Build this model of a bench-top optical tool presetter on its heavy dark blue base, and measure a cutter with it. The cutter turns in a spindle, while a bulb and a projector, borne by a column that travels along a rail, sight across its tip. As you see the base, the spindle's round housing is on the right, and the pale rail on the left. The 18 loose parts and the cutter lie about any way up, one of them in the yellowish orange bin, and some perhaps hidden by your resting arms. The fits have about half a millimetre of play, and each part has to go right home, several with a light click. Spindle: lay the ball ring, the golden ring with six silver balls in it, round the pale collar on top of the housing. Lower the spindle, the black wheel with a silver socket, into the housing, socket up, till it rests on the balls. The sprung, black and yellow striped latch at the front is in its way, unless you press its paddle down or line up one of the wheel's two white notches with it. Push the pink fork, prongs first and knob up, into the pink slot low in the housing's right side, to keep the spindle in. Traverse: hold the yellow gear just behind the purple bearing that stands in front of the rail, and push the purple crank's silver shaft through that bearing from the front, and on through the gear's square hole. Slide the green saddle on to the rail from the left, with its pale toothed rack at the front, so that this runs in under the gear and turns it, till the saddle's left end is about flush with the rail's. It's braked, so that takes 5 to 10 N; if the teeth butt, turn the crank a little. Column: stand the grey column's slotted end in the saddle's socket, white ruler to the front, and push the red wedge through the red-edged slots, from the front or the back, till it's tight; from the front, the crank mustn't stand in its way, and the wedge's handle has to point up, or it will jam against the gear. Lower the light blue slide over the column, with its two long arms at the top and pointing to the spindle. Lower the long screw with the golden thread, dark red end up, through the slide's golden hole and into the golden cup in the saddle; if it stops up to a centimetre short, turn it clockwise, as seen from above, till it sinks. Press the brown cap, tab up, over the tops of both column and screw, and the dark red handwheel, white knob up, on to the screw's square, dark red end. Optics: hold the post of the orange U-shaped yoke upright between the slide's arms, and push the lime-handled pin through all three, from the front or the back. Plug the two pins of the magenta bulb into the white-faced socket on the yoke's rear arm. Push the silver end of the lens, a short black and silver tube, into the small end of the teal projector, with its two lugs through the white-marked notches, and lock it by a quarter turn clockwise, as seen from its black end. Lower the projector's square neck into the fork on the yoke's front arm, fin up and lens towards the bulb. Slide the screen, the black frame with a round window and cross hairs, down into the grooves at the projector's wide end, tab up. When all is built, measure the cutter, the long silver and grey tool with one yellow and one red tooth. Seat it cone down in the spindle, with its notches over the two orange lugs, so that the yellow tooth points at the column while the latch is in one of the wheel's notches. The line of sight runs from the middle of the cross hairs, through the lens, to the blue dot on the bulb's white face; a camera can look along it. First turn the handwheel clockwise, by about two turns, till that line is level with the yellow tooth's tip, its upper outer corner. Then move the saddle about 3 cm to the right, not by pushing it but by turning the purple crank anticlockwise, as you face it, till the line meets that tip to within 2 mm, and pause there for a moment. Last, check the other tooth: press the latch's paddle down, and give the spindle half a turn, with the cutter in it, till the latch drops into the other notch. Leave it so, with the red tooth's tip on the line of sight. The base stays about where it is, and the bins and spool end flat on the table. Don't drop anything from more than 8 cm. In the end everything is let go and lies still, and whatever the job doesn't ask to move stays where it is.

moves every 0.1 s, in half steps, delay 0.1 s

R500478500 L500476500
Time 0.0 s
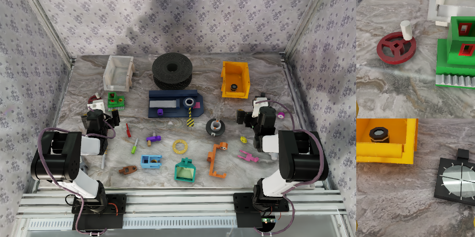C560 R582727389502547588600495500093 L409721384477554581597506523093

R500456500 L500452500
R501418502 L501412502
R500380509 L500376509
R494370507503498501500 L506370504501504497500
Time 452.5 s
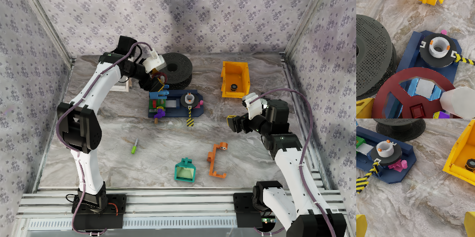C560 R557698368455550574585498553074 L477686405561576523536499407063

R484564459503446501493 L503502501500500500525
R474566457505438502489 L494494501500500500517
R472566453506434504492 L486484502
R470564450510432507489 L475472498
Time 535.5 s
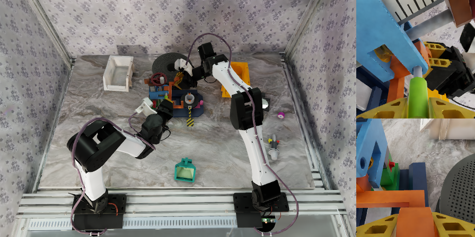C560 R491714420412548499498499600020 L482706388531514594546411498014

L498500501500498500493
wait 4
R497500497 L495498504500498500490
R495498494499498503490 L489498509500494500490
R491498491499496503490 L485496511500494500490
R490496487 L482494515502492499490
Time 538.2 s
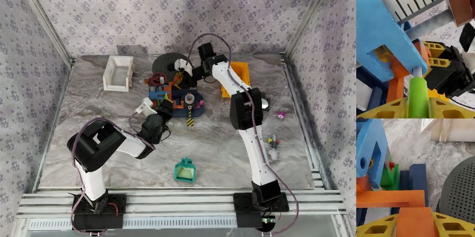C560 R491715421412547498497498600020 L482706388531514594546411498014

R492494488 L486490513502492499490
R492496488 L488490512504492498490
R492494488 L487490510503494497490
R494496487 L488492508503494497490
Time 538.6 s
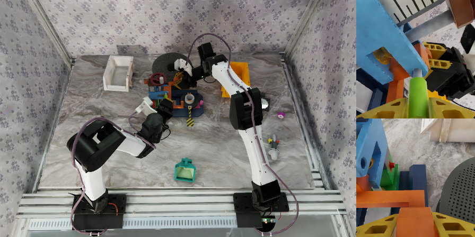C560 R490714421412547498497498600020 L482706389530514594546411499014

R494496487 L489492505503494497490
R496496486 L491492504503494497490
R496496486 L491492504503496497490
R496496486 L491492504503496497490
R496496486 L493492503
R497498488 L493492503
R496496486 L493494503
R496496486 L493492503
R496496486 L493494503
R496496486 L493492503
R497498488 L495494502
R497498488 L495494502
R497496488 L495494502
R497496488 L495494502
R497496488 L495494502
R497498488 L495494502
R497498488 L495494502
R497498488 L495494502
R497498488 L494496507
R497498488 L492496512502496499490
R497498488 L491496515
R497498488 L493498519500498500490
R497498488 L491498515
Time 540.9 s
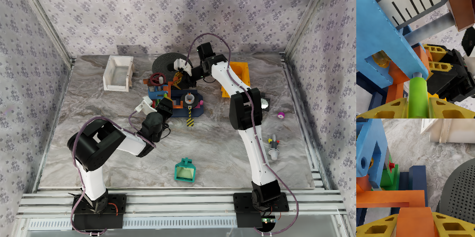C560 R490714421412547498496498600020 L482706390529514595546411499014

R499498487 L493498510
R499500487495498502490 L493498508
R499498487495498502490 L494498507
R499498487495498502490 L494498507
R499500487495498502490 L494498507
R499500487495496502490 L494500507
R499500487495496502490 L494500507
R499500487 L494498507
R499500487 L494498507
R499500487495496502490 L494500507
R499500487495498502490 L494498507
R499500487 L494498507
R499500487495496502490 L494500507
R499500487495496502490 L494500507
R499500487 L493498510
R499498487 L492498512500498500490
R499498487 L493496514
R499500487495496502490 L492496517
R500500487495496502490 L494496516
R500500487495496502490 L494496516
R500500487495496502490 L494496516
R500500485495496502490 L493496514
R500500487495496502490 L493496514
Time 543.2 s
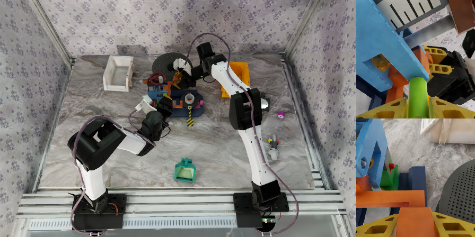C560 R490714421412547498497497600020 L481705391529514595546411499014

R502500486495498502490 L495498509
R502500486495498502490 L495498509
R502502486495498502490 L495498509
R502500486 L495498509
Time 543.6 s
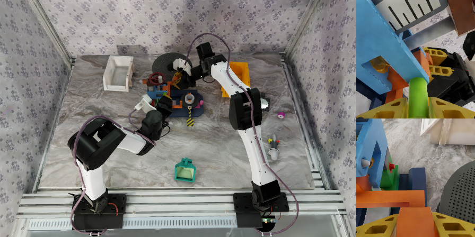C560 R489714421411546498497497600020 L481705392528514595546411499014

R502500486 L497498508
R504500485 L497498508
R504500485 L497498508
R504500485 L497498508
R504500485 L497498508
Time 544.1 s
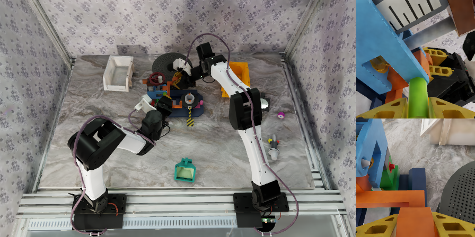C560 R489714421411546498497498600020 L481705392528514595546411499014

R505500487 L497498508
R502500495497498499490 L499498503
R501502502500500500490 L501500497
R500500500500500500525 L499502498500500500525
R500502500500500500525 L502502499500500500525
R503504507503502497517 L509504496498504501518
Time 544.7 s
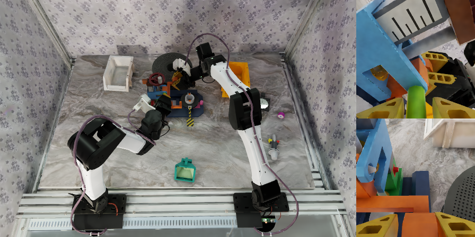C560 R485712416409541491491501600043 L474703395518511598545410501037

R524514533510512489500 L548518476493522503500
R529516535510514489500 L554520473493524503500
R527516536510514489500 L555520475493526503500
R538510535508514490500 L550518470493524503500
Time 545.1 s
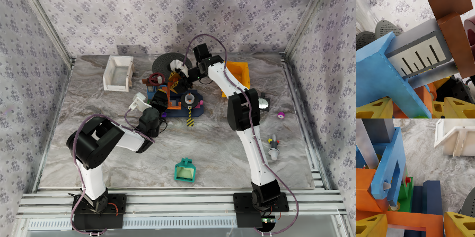C560 R485712416409541491491501600044 L474703395517510598544410502038

R551504534508514490500 L544518467493524503500
R564496535508512490500 L538516458493522503500
R571488531508512490500 L528516454493520503500
R572484533508512490500 L521516455493518503500
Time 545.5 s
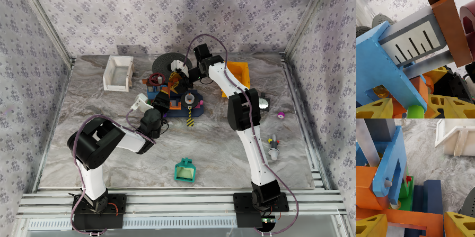C560 R488712416409541490490502600044 L477704392520512597545411501038

R570480532508514490500 L518508457495516502500
R562476531511512491500 L517502459496516502500
R555474530513512490500 L515502460496514502500
R553470529513510490500 L514504463496514502500
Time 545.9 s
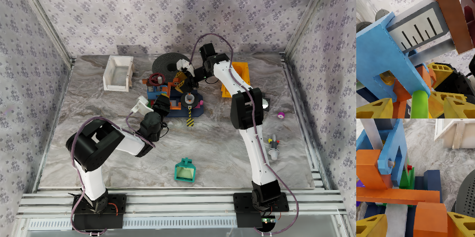C560 R492712416409541490491504600044 L477704390521512597546411501038

R552468531515512489500 L515504465496514502500
R552468531516512491500 L515504465496514500500
R553478531513512490500 L515502465496514500500
R551478530513512490500 L516502467496514500500
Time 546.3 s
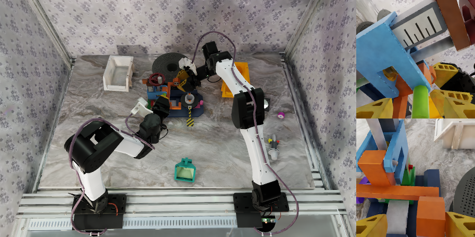C560 R494710416409541490491504600044 L476704388520512597546411501038

R546478529513512490500 L515504471496514502500
R540478530516512491500 L516510473495514502500
R536478532516510491500 L516512473495516502500
R536478532516510491500 L516512473495516502500
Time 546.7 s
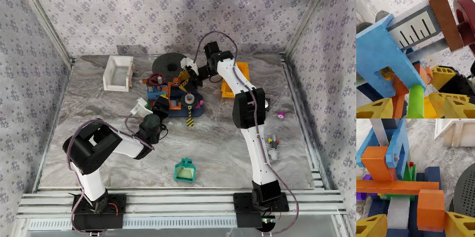C560 R496710416409541490491505599044 L476703388520511597545411501038

R536478532516512491500 L516510473495516502500
R532490527513510490500 L519506478496514502500
R524496520510508489500 L517504488498512501500
R512498512509506491500 L512510492496508502500
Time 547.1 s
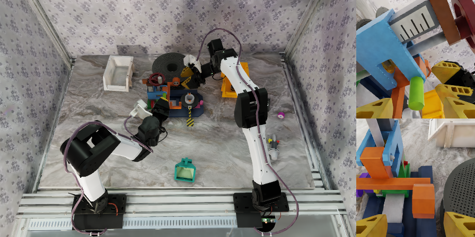C560 R500708419410543494494501600044 L477703385524512596546411500038

R503498507506504495500 L505510498496504502500
R500498504 L504506498
R498500505 L502506499
R497506503 L500504500
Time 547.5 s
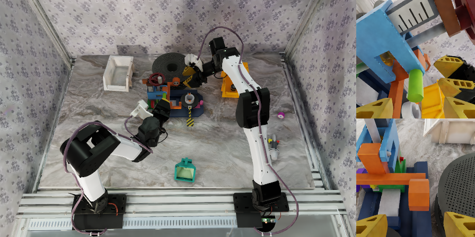C560 R501707420411545497496499600044 L478704384526513596546411500038

R497506503
R496506502
hold
hold
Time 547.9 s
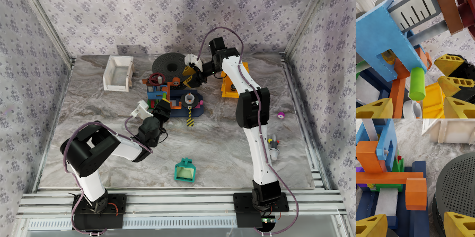C560 R501707420411545497496497600044 L478705384526514596546411500038

hold
hold
hold
R516506493496506495500 L487488486500502500494
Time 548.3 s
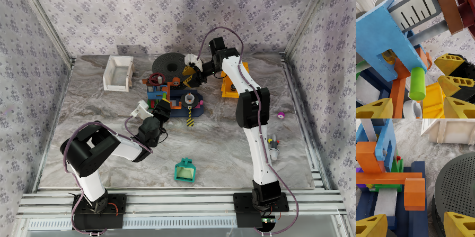C560 R501708420411545497496498600044 L478705384526514596546411500036

R533510490493514490500 L474478472497504499494
R556508483491526484500 L460478465493510499490
R575496492494534481500 L454484471488516499493
R589490497495542480500 L447510480480524500490
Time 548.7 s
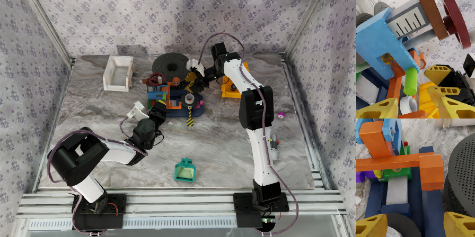C560 R507712414414552500505508600044 L474699379530513594544410499026

R591494502495544480500 L440534490472530502493
R590506499493546479500 L446552496466538502490
R587512498490546478500 L456558496463546501493
R586514496490548478500 L469566499462550500492
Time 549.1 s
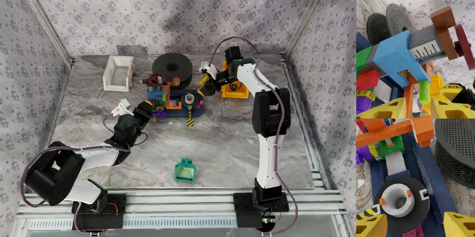C560 R523713410422560514527513595044 L461701381540524588543410505013

R589512497491548480500 L478570499462554500495
R591512496491550480500 L489566505467554500490
R591510496494550481500 L494560516471552498492
R592512495494552481500 L499550527477550497500
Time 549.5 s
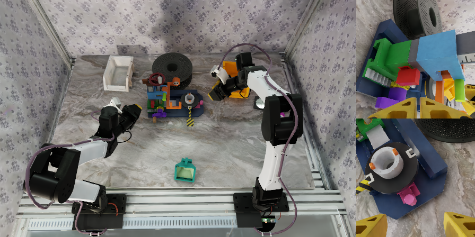C560 R538716405434570527553517583044 L453713383558541571543411516000

R592512495492552482500 L497546532480546496500
R593512497492552482500 L496544535483542497500
R592512495494552481500 L493546534483540497500
R593514493494552483500 L492542530486534498500
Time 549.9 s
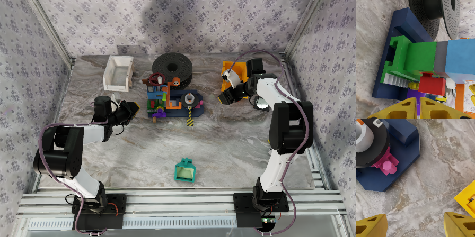C560 R551718401446576536570518569044 L451719389568545557544412518000

R594512490494552483500 L492540526488530497500
R596510494495554485500 L493536519490524498500
R596510494495554485500 L494534516492520497500
R595510492497554484500 L493528514495516498500
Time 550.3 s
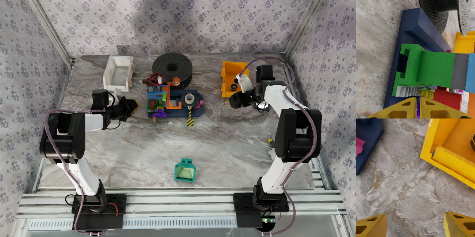C560 R564721396461581543586516548044 L450723393574548547545412519000

R596510489497554484500 L491526515495514498500
R596510489497554484500 L491526519495512498500
R598510488499556483500 L490528522495512498500
R598510488499556483500 L492536530495510498500
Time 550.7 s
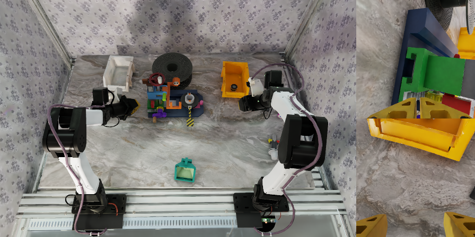C560 R577723391477585547596513524044 L450725396576548543545413519000

R599510486500556485500 L493542538495510498500
R601506489501556484500 L505542540497508497500
R600506487501556484500 L512538536497508499500
R600506487503556483500 L522528523499506498500
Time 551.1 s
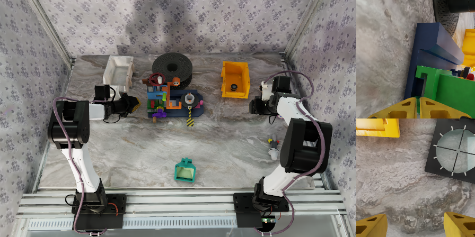C560 R591726385496587548600508494044 L450731402577549540545413520000

R597506487503554483500 L525518517
R575502492504540485500 L525514511
R568498495504536485500 L515512513
R563496498504532485500 L503514516
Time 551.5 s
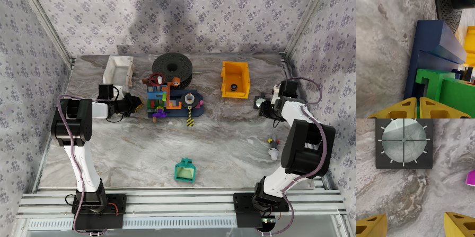C560 R599728381507588547597505477044 L453731401578549537545413520000

R564496495504532485500 L497514517
R559496495505530487500 L497514517
R552498494505526487500 L497514517
R547496496505522487500 L498510514
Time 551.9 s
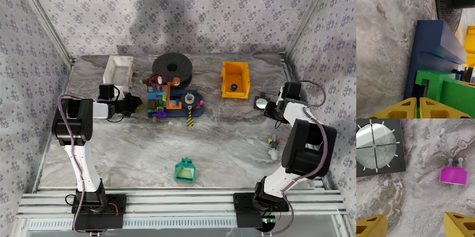C560 R605729379516587546593502464044 L453733402579549537545413520000

R543494498503520488500 L499502512
R542492501503518488500 L498496510
R542492501503518488500 L498496505
R541494499503518488500
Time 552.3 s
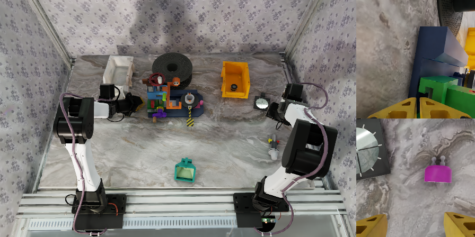C560 R608729378520587545591501458044 L453732404579548539545413518000

R536494501504514489500 L497504499
R529496502502510490500 L497504499
R525496502502508490500
R523496503502508490500
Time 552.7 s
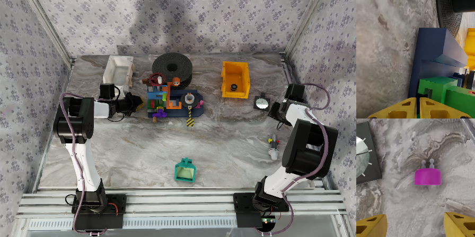C560 R609728378521587545590501455044 L453733404579549538545413518000

R523496503502506490500
R522496501502506490500
R518496501500506491500
R512498501499504494500
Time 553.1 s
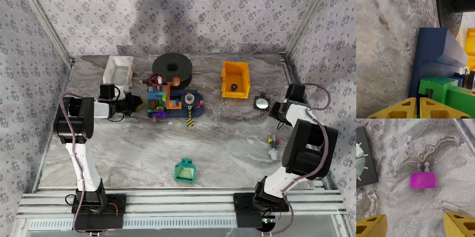C560 R611728378525586545588499453044 L453733404579549538545413518000

R507498501
hold
hold
hold
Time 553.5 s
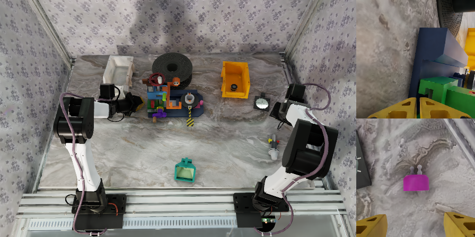C560 R612728378527585545588497452044 L453733404579549538545413518000

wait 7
L505500498
L507498497
L509498496500502500500
L511498495
L515498495
L517496494
L519496494
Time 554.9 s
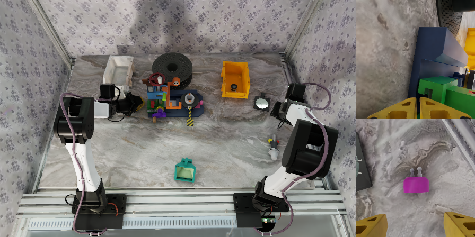C560 R613727378527585545588497452044 L454733403579549538545413518000

R497504499 L517496494
L516496497
L516496497
L516496497
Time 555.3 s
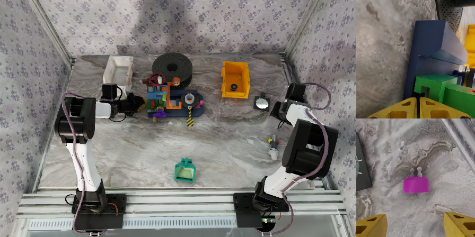C560 R613728378527585545588497452044 L456733403579549537545413519000

L516496497
L516494497
L515494495
L517492494
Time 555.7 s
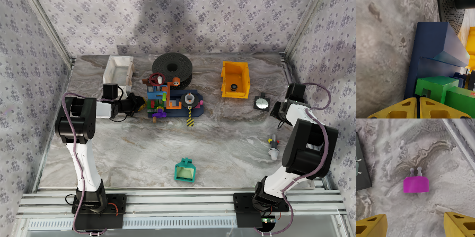C560 R613728378527585545588497452044 L456733403578550538545413520000

L517494494
L516492493
L516492493504504500500
L516492491504504498500
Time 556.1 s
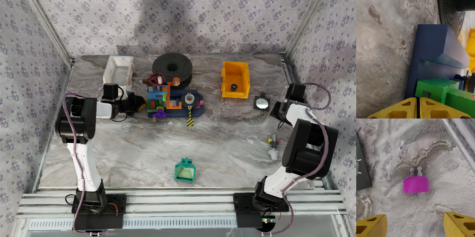C560 R613728378527585545588497452044 L456733404577550539546413520000

L514492492
L511492491
L507492492
L506492493
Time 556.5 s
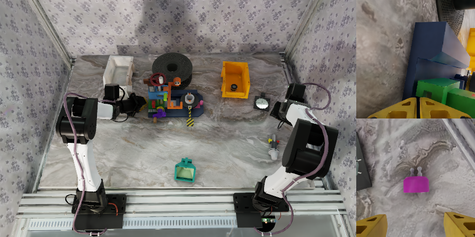C560 R613728378527585545588497452044 L457733403577550539546413519000

L506492493
L506494493
L504494494
L503492497
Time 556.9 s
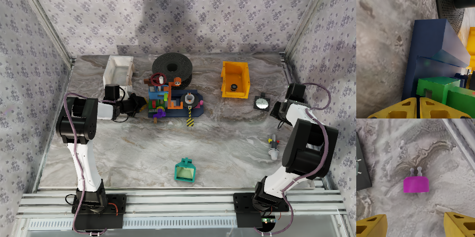C560 R613728378527585545588497452044 L458733403578550539546413519000

L501494497
L501494497
L501494497
L501494497
hold
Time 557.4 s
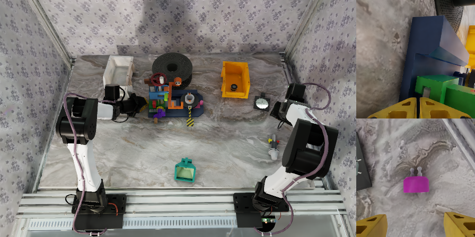C560 R613728378527585545588497452044 L458733403578549538546413518000

hold
hold
hold
R506518508502498499500 L487498500
R509532516504496498500 L478496499
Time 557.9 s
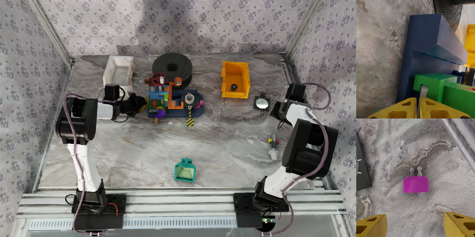C560 R613728378527585545588497452044 L458732402578549538545413518000

R510532517504494498500 L476496500
R510530517504494498500 L468496502
R512522517505494498500 L460500505
R512522517505494498500 L456502509500494504500
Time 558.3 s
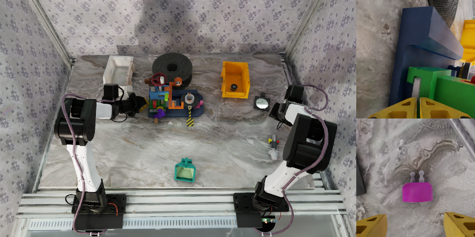C560 R614733381526585545588498452044 L458730401581547535544412517000

R510516513505494496500 L458506510501494506500
R507516510503496497500 L458510515500490509500
R506516508503496497500 L458512519500488509500
R506518508 L459512521502488510500
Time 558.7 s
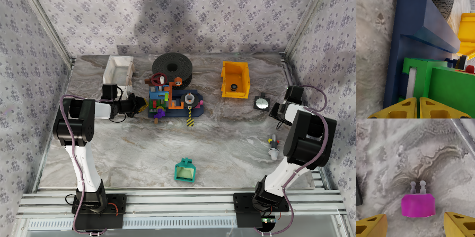C560 R615736383526585546588498453044 L459730399583546532543411517000

R508518507 L458512524502488510500
R508518507 L458512524502486510500
R507512506 L464510523502488510500
R506506504 L476508520501490508500
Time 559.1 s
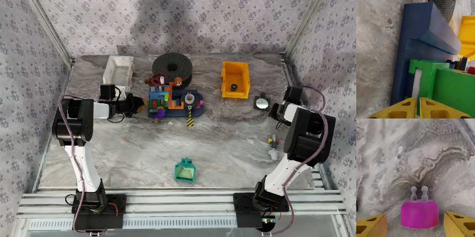C560 R615738383526585546588498453044 L455730400581547535543412518000

R505502502 L487506515501494506500
R505502502 L493504510
R504502500 L496506506
R504504498 L496506502
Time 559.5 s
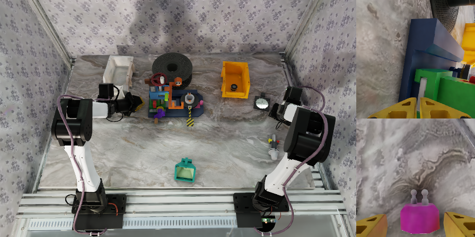C560 R616738384527584547588498453044 L453730402579549537545413518000

R501504497 L498506501
R499504498 L500504500
L502504499
L502506499
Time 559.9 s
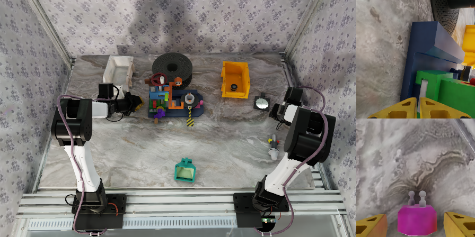C560 R616738384527584547589497454044 L453730402579549537546413518000

L502506499
L502504499
L502504499
L501506497
L501506497
R500500500500500500489 L501506497
R499500498500500500489 L501506497
R499500498500500500494 L501506497
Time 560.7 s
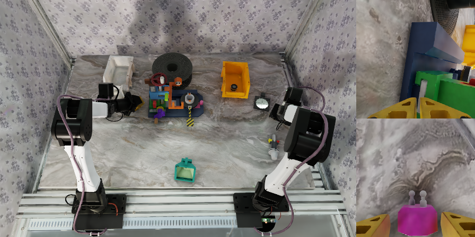C560 R616739384527584547589497454034 L453730402579549537546413518000

L501504497
L501504497
hold
R501498502500500500481
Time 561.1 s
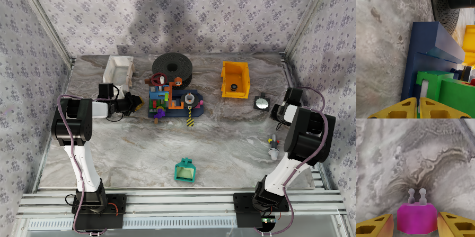C560 R616739384527584547589497454034 L453730402579549537546413518000

R501496502500500500481
R501498502500500500488
R501498502500500500489
R501498502500500500489
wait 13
